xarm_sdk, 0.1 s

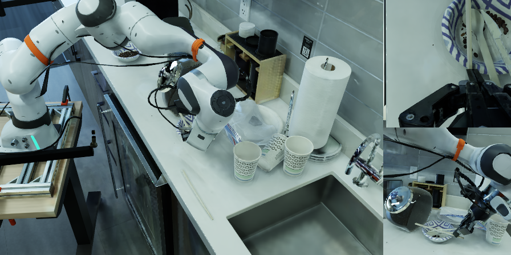R 583 -156 61, -16 52 -84, 96 29 0, 4. Camera 506 -1091 921, 5 76 -65, 100 -6 0
arm.set_servo_cartesian([582.7, -156.1, 60.5, -179.8, -33.0, 106.7])
arm.set_gripper_position(37)

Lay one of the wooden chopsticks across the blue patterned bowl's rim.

arm.set_servo_cartesian([584.4, -153.5, 55.6, -180.6, -32.7, 108.6])
arm.set_gripper_position(0)
